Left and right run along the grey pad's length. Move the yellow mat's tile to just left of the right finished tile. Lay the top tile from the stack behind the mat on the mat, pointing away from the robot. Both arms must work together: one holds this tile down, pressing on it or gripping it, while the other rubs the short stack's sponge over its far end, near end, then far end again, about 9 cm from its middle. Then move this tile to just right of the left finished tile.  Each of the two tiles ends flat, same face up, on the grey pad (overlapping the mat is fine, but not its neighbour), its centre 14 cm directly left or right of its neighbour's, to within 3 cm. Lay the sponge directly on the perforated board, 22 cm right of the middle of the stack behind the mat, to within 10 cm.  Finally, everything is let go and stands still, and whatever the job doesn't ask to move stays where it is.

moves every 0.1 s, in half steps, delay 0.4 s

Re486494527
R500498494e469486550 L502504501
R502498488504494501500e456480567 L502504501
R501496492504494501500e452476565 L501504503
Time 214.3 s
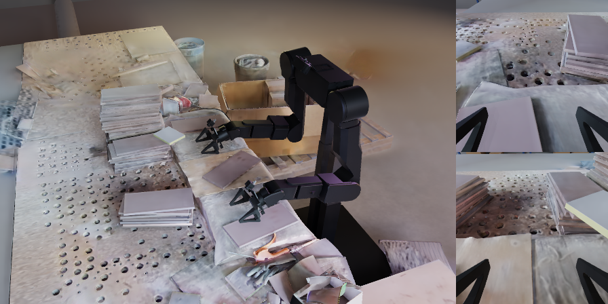C535 R470785677411535470468499595099e579783728 L510786566413537468466501594099e626783598

R502496488501492503500e452474561
R500490487502494505500e447472555
R500492489e438468558
R500494494e433462560
Re431458560
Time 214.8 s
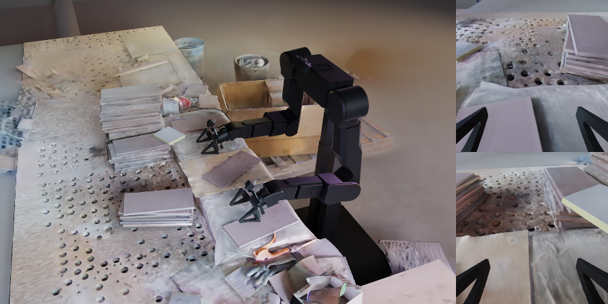C535 R470786678411536472470501595099e572779738 L510786566413537468466501594099e626783598

R503506503e430454557
R503508503e427452552
R502506505e425448547
R502504507e423446542
R501506509e422444537
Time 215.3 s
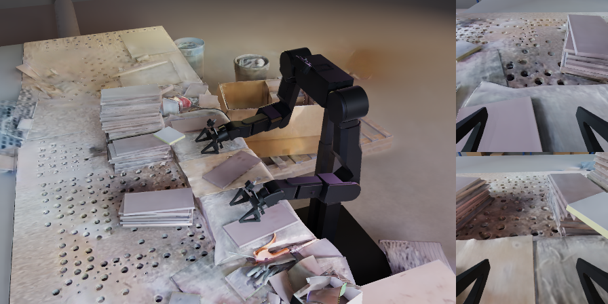C535 R469784676411534470468500595099e560773748 L510786566413537468466501594099e626783598

R503508510
R502508511
R503510510
R501508509
R497502507
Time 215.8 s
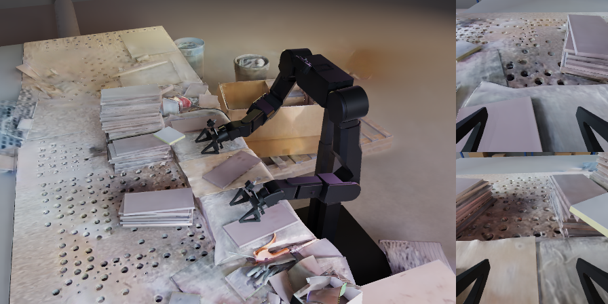C535 R469784675411534468466500594099e548765755 L510786566413537468466501594099e626783598

R496498505
hold
hold
hold
hold
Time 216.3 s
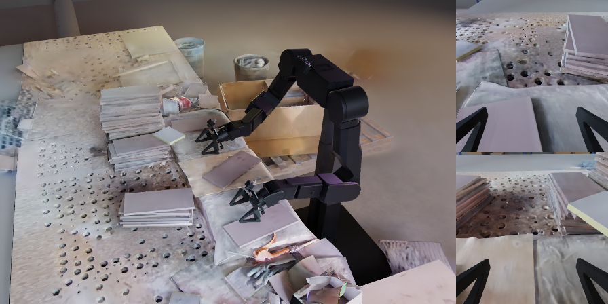C535 R470784676411535470468499595099e546763756 L510786566413537468466501594099e626783598

R512500492501496496500 L497500501496504500500
R524502481504492495500 L492500504492506499500
R543498465508484495500 L485500505486510497492
R553498456513480494500 L479504509480516497492
R548496458510482497500 L478502507482514497500
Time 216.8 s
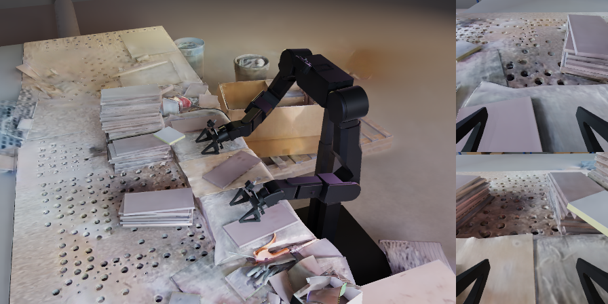C535 R470785675412536470467499595099e545763756 L510786566413537469467501594099e626783597

R548496458508482496500 L476502506482514497496
R555502456511480493500 L475500510480516497500
R559498451511478493500 L475502510478516496500
R559496450511478493500 L476500508477516498496
R557496449511478493500 L475504510480516497500
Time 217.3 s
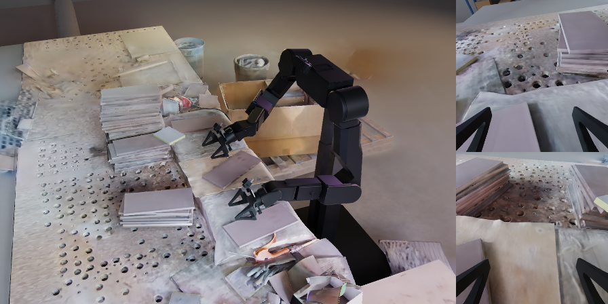C535 R480786667418543462456494589099e543762756 L507786568410534472475513596090e626782593

R559498445509478493500 L476504508480516497500
R559498445509478493500 L474502507478516496495
R564496438507478492500 L474502507476518495495
R560494441507480494500 L476500508480516497500
R552500447504482495500 L474502507475518497496
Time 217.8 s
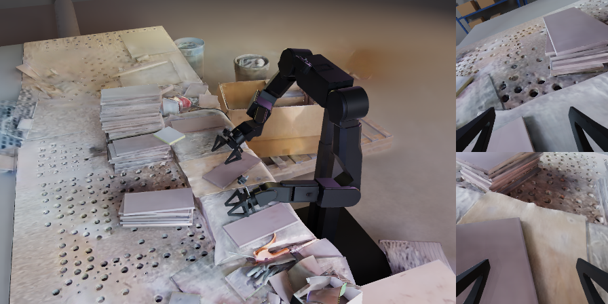C535 R495787657430555454438486577099e539762752 L501785571407531478489532594082e622780586

R548506452504484495500 L467502513471522498500
R530520466503490497500 L465504513468522494493
R515530478 L464502510468522494495
R503544493 L465502513469524497493
R503558499504502495500 L467504509469522497500
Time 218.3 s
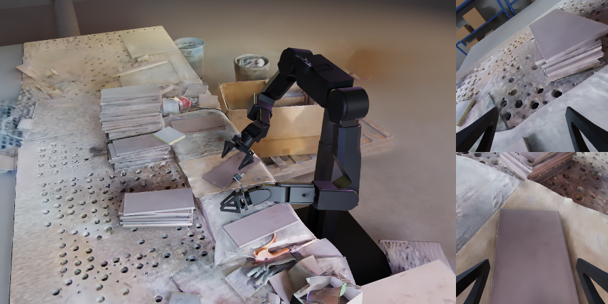C535 R507788647441562449427484566099e536764747 L495785574405529486502549587074e618778578

R509550499504502495500 L469506508470522495493
R511540498504502495500 L468506512468522494495
R512528496 L467502509468522494493
R510520495 L466502511470522495500
R512518496 L467502507467522496493
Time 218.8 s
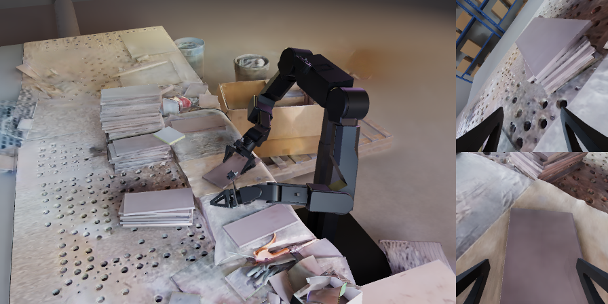C535 R508792644442561447425484564099e536765745 L487784578404528497518571568063e610773569

R512518496 L467504507467522496495
R512520496 L471508504470522495493
R512520496 L474510501474518495500
R509514499 L482512496478512496500
R503508499 L489514496482510496500
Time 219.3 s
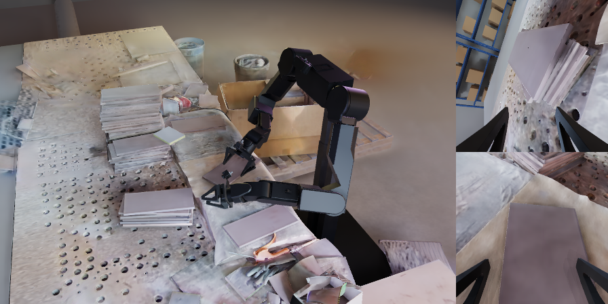C535 R508794644442562447425483564099e537765745 L479783582405531508531586542051e600767561

R501504498 L491518495484510496500
L489516489484510498500
L492516488486508497500
L493514489486506497500
L493514489486506497500
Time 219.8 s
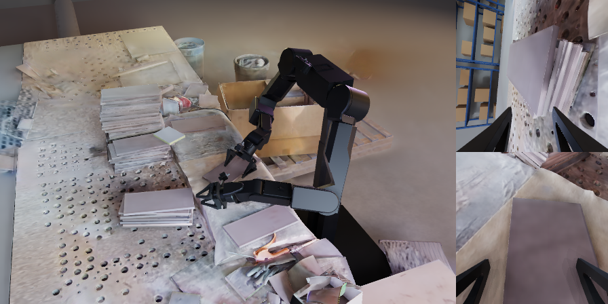C535 R509796644443563448425484564099e538766744 L474785584408535515537591519045e593762556

L495508492492504499500
L498504489
L500504489
L500504489
L501504492
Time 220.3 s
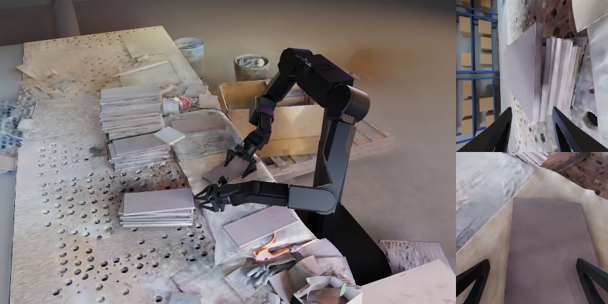C535 R510796644443563448425485564099e538766744 L472787584409537518539592509045e590760555

L501502492
L500502494
L498500495
hold
hold
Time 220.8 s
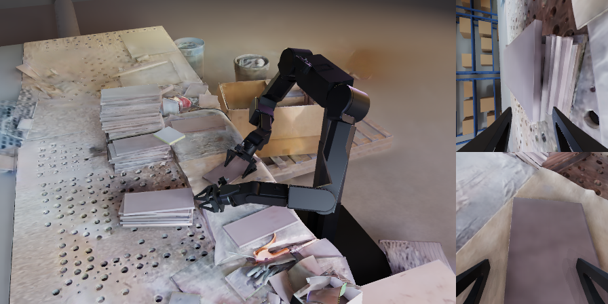C535 R510796644443563448425485564099e538767744 L473788584409537518539592508045e590759554

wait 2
R496500505 L496502500
R492500510 L491504501
R481502523 L480508503501502498500
R472502534502502501500 L472510507
R458502550504510501500 L473510505500502500500
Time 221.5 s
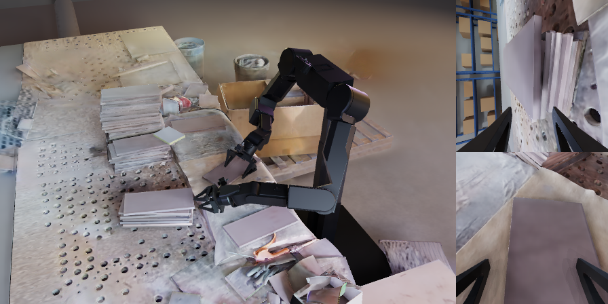C535 R510796643443563448425485564099e538766744 L472788583409537517539592507045e589759554

R449498558503514503500 L477510517
R449498558501516503500 L486508516
R446500565504518501500 L491504512
R440500574504520501500 L493498512
R440498576503520503500 L494498515
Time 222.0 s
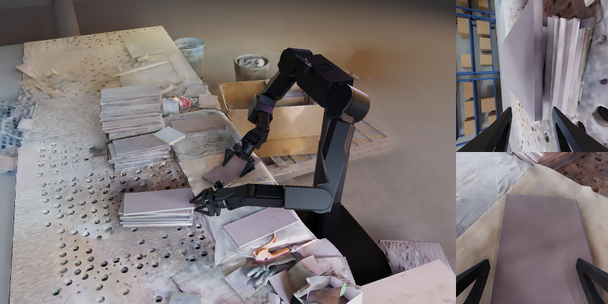C535 R506797648443563448425486565099e538764748 L468790581409538517540592505045e586757554

R443500579505520504500 L494498515
R445500580506518502500 L494498515
R447498580504518501500 L496498511
R445496584505520504500 L499498504
R448498583505520504500
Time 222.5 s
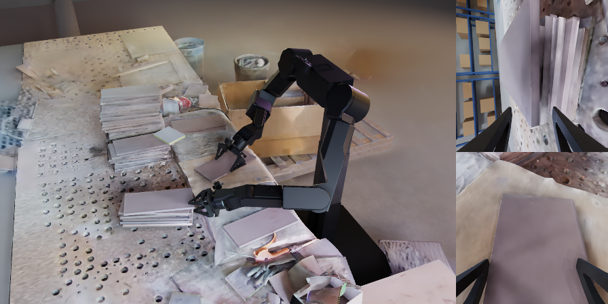C535 R497797659437563455434487574099e538760754 L467791580409539517540591505045e585757555

R452498583504518501500
R453496585504518501500
R454496590505520504500
R466496562505514504500
R473498554504510501500
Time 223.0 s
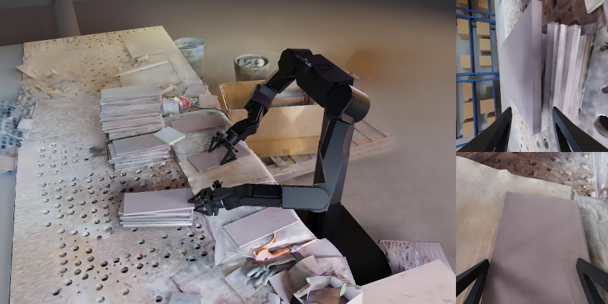C535 R487797673432564464444487582100e540755762 L467791582409538518540592506045e584758555

R474496552502510501500
R470496564506512502500
R471496560505512504500
R477498549505510504500
R481500544506508502500
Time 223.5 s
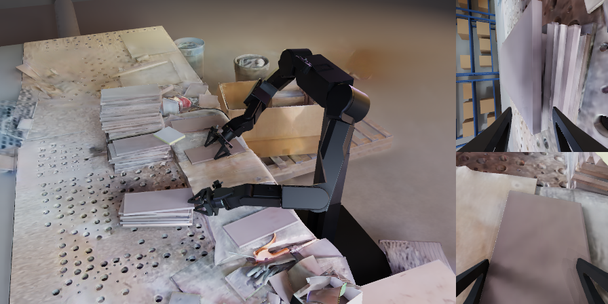C535 R481798686429564471453488588100e542751767 L467791582409538518540592506045e584758555

R483498541504506500500
R482498542506506500500
R483498541506506502500
R484500537506506502500
R483500539506508502500
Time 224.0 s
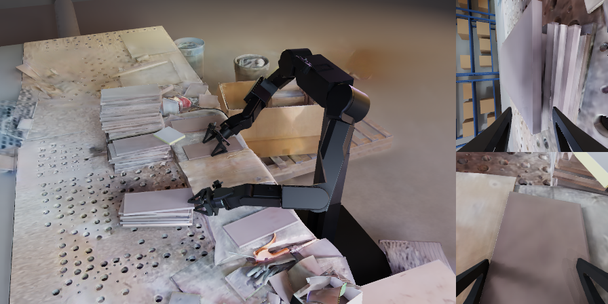C535 R478798692427563474458488590100e543749770 L467791582409538518540592506045e584758555

R483500541506508502500
R484500537506506502500
R487498529506504502500
R488496526504504501500
R488496526504504500500
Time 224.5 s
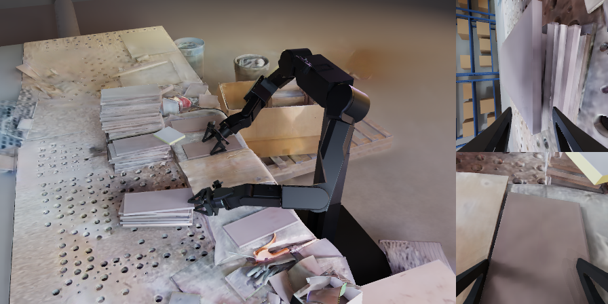C535 R477798695426563477460487591100e544748771 L467791582409538518540592506045e584758555

R488496526506504500500
R486494525506504502500
R489496517
R492496510
R496498505
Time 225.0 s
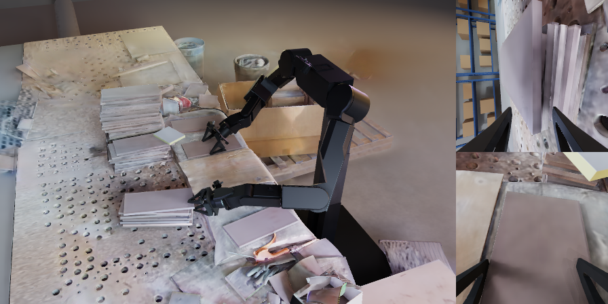C535 R477798697426564478461487591100e544748772 L467791582409538518540592506045e584758555

R495496502
R497498501
hold
hold
R503496497500504500500 L500500500501502498460
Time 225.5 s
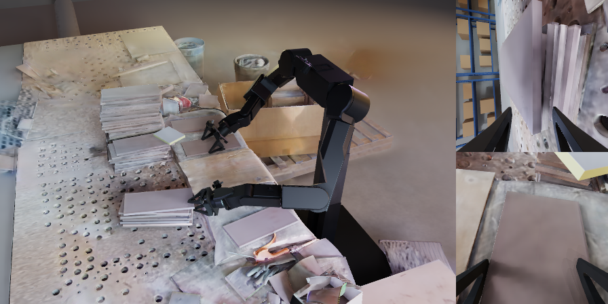C535 R476798699426564480462485591100e544747772 L467791582409538518540592506045e584758555

R510496497500508500500 L500502500501500498460
R524496494497508501500 L499500497498500499471
R538494489496506500500 L502500501500500500486
R539500498493500497500 L502500501500500500486
R530500505493496497500 L502502501500500500486
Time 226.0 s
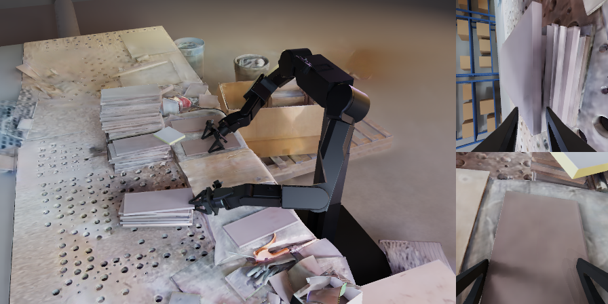C535 R475798702425564485467483593100e544747773 L467790582410538519540591505015e584758555

R508496531494500498500 L502496501499500504490
R493494548496502499500 L504492500499500508490
R487494553 L507480503497500518490
R486496548502504501500 L511466506497500526490
R494490528 L525466514498500529488
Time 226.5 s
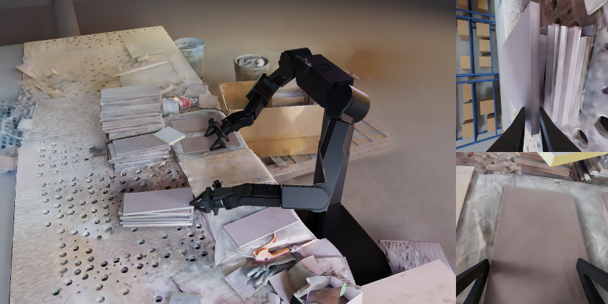C535 R478798706424564486470485594100e547745775 L466790582409538519539592506015e584758556

R501482509 L533462508496500533490
R500464489496504499500 L544460508496500533491
R496448477493508497500 L550460510498498529492
R484442464486512497500 L555462531501494522492
R469438458483514500500 L555468548501494515492
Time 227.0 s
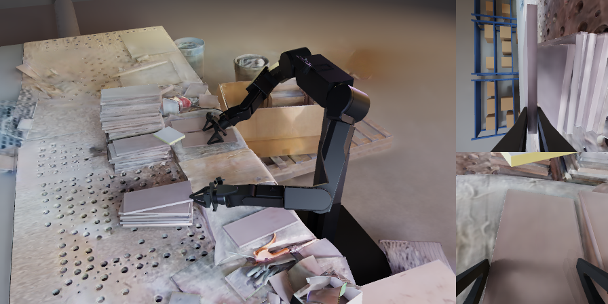C535 R475796717423563490474483595100e548739780 L468780585403515518516599502009e589761557

R472452460483512500500 L549470552502498511492
R481464454482514497500 L550476555502496507492
R480466456482516496500 L553484558500496504492
R473460452482514497500 L557484570505498504492
R482472461487508500500 L541488556
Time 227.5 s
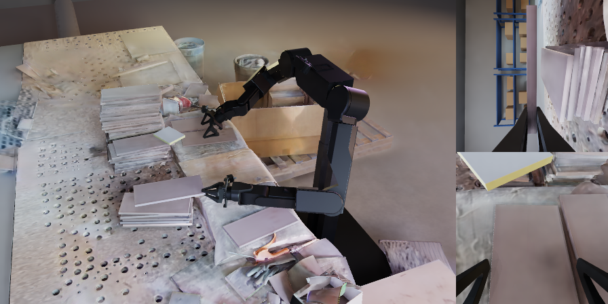C535 R471788719426567500487486598100e545739778 L479778590401503512504600501009e599765558

R484478464488508498500 L541488551503500503492
R484482468488514493500 L546486554501494503492
R471472464486516497500 L555482570505496504492
R480480467490508498500 L539486566507502503492
R481488470491508497500 L539488561506500502492
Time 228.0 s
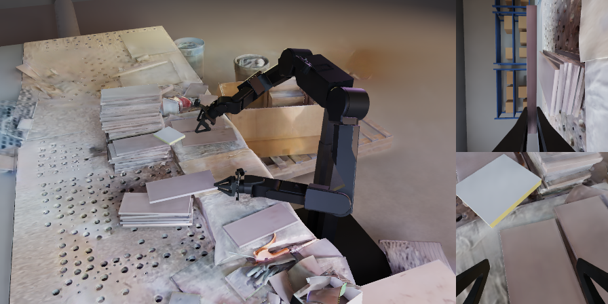C535 R465781716431572506505497600100e538742772 L491779599400505505505600499009e608769562

R479492471490514492500 L546486555503494503492
R466482464487518495500 L554480572507496505492
R478486466490508498500 L541486562507500503492
R480498469493508497500 L540490558507500503492
R475506469490514492500 L544486553503494503492
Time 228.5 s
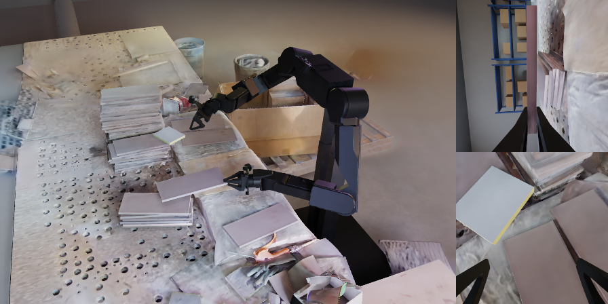C535 R459776715436576511522504598100e530743767 L500779608400505498505600498009e614773567

R460498464488518493500e462518441 L552482566506494502492
R473496469493510497500e476518455 L542486560508500501492
R477508470491512495500 L541486556507500503492
R469502474489516494500 L545486551505494504492
R455496466489518496500 L552484566507494503492
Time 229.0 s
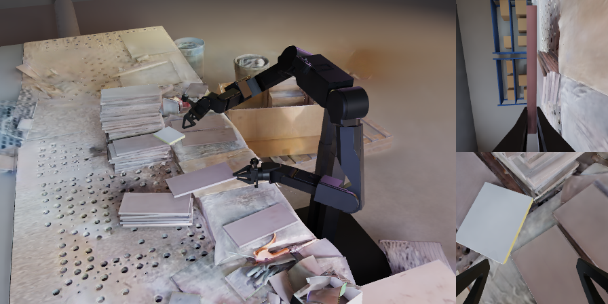C535 R453774713441579515535508593100e523743760 L509780618400506493506600499009e619776574

R471498468491510497500 L540488558508498501492
R475504469491510495500 L539488551508498501492
R470504472489516494500 L544486548506492502492
R462500465489518494500 L549486563507494503492
R475500463491508495500 L541490556508498501492
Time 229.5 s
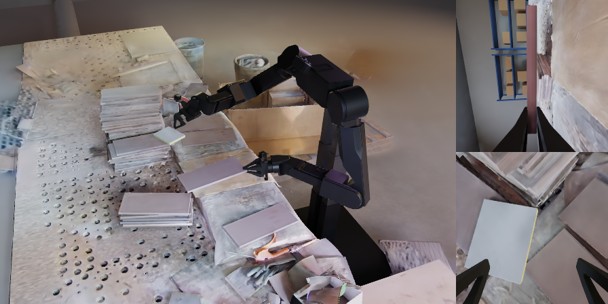C535 R445775710448583518551513585100e516743750 L521782632401509489509600501009e626779584

R479506471493506495500 L530490539506498500492
R480510473491508495500 L526490529
R479510464491508495500 L525488535506498502492
R484500468494504500500 L521492529
R490506475 L512494519
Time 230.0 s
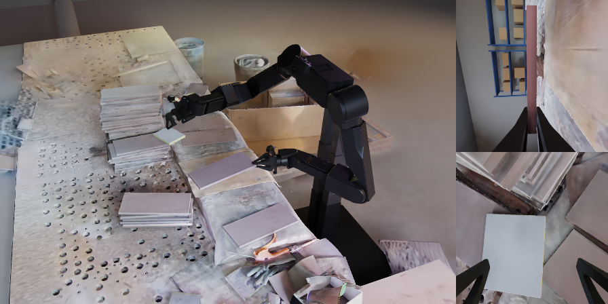C535 R439776710455587521563514577100e511743742 L530782641402509483509600502009e631781592

R496514475496498500500 L505492510
R502520473494498498500 L504492508
R504522472494496498500 L505492508
R505522474 L505492510
R509526476 L504496508
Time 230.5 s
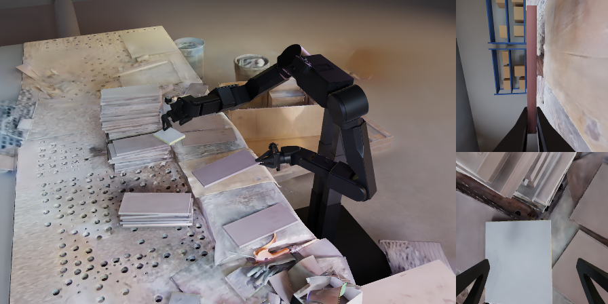C535 R435778709457588522568515572100e509744738 L533782644402509483508600503009e633781595

R507524475 L504496508
R508522473 L502496505
R508518473e508522478 L502496505
R507512475e508520479 L501498503
R508512473
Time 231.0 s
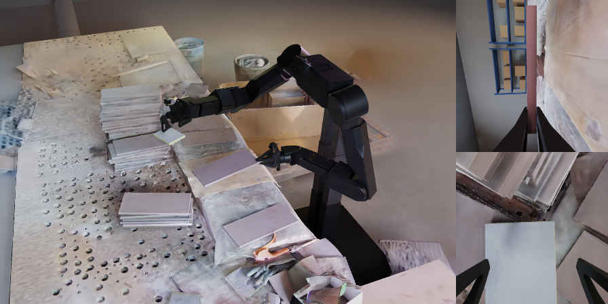C535 R434780708457588521568516572100e510746736 L533781645402508483508600503009e633781595

R507512475
R506508479
R507508481
R504504489
R500498494
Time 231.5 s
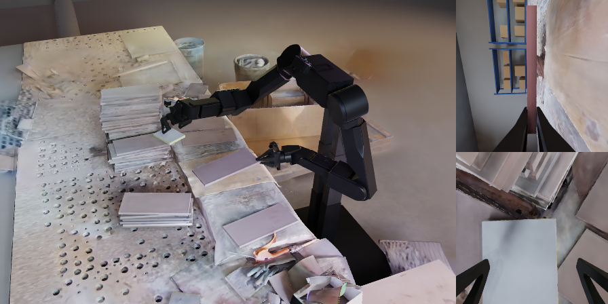C535 R435782707458588520568516572100e511748734 L533781645402508483508600504009e633781596

R500496494
R499496497
R499496497
R499498497
R499498497
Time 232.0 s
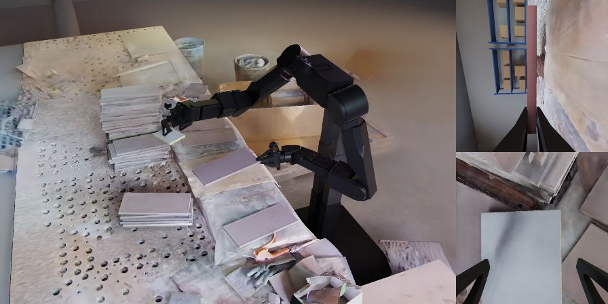C535 R436783706458589519567516572100e511749733 L533781645402508483508600504009e633781596

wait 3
R498496499 L498500499501502496492
R494494498 L498502499505504493492
R489492494 L495506496509506488508
R486492491 L493512491511508483500
R483496487 L491514484509506482515
R480498490503502497500 L489512477507500486515
R485502494504504495500 L492516482509498482519
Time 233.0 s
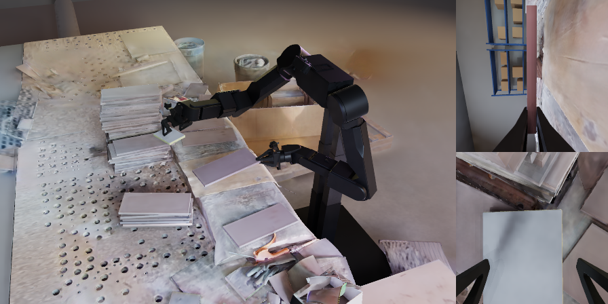C535 R436783705458589519567516573100e511749732 L533782647402514486513599507009e633781596

R485500499e491498478 L494522483507498477511
R490500498e498504482 L490516486512498474512
R498508495 L490516488514498473507
R498506506 L490520486515496471507
R496504511 L490524486516496470500
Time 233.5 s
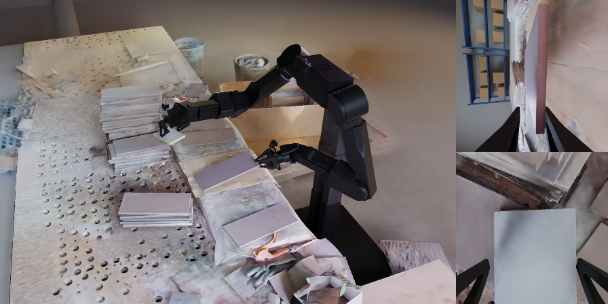C535 R432782703458588521566514573100e510748729 L533787646406532492530594515032e634781597

R497504509 L490524486515496471500
R499504508 L495524485514498475500
R498500506 L503518491509498482500
R497496503 L509512493504498489500
R497496503 L516502502502498494500
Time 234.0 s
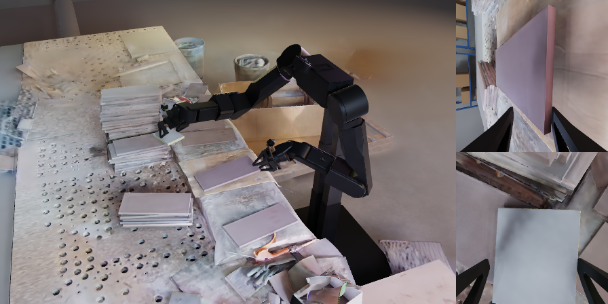C535 R432783701459589520567514573100e509749727 L533793647418557499555579529041e633783602

R497496503 L523496500
R497496501 L525492501
L518490498
Re505508493 L514492497
Re505510493 L514496497
